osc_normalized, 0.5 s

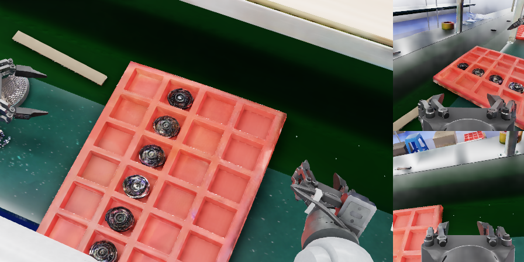R 441 -289 136, 74 15 -66, 3 -98 -19, 58. L 392 250 120, 47 -77 -44, -85 -53 3, 85. Camera 38 -222 984, 41 17 -90, 39 -92 0

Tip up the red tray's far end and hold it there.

[0.196, 0.237, -0.133, -0.103, -0.013, -0.021, -0.12, 0.133, -0.093, -0.131, -0.032, -0.022, -0.230, -0.88]
